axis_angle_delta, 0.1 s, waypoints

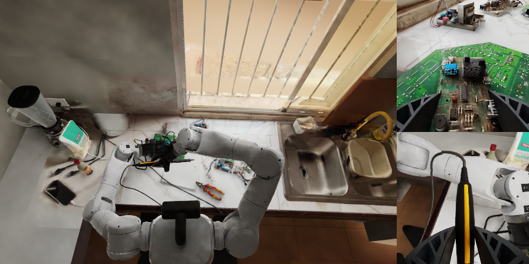R 323 141 279, -13 73 -68, 99 17 0, 21. L 524 138 20, 37 -74 -57, -90 -44 0, 65. Camera -82 -39 1280, 50 -3 -87, -2 -100 2

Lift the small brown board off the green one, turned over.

right position: -0.1 0.1 -0.1; rotation: 0.52 0.32 -0.79 0.1; gripper: 0.0
left position: 0.0 0.0 0.4; rotation: 0.79 0.08 -0.60 0.8; gripper: 2.6
